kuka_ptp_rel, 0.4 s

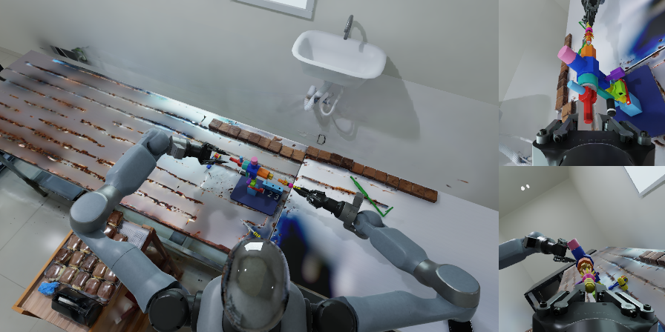R joints -141 -13 84 102 111 7 -46, 488 -149 191, 43 90 0, 76 -36 -54, 14. L joints 132 38 -95 -72 -47 -39 52, 599 135 211, 18 -85 -49, -66 27 -70, 29. Camera -125 12 1229, 56 2 -83, 7 -100 2

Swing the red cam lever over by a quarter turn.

R: PTP_REL {A1 -0.01, A2 -0.67, A3 0.05, A4 0.06, A5 0.31, A6 0.23, A7 0.53}
R: GRIP(0.2)
L: GRIP(29.9)
